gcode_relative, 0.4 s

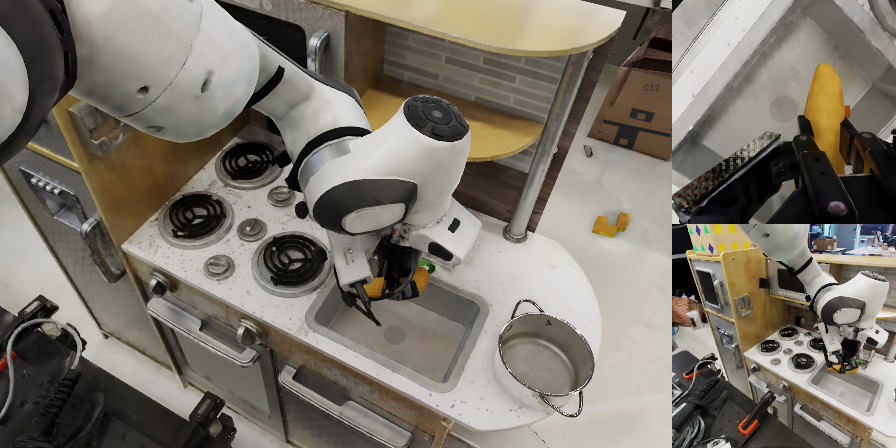R 666 -174 141, 4 12 -99, 70 70 11, 23. Camera 220 -361 832, 56 34 -76, 52 -85 0

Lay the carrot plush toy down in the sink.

G91 G1 X2.9 Y-3.0 Z-38.7 A0.0 B0.0 C0.0 S0.3
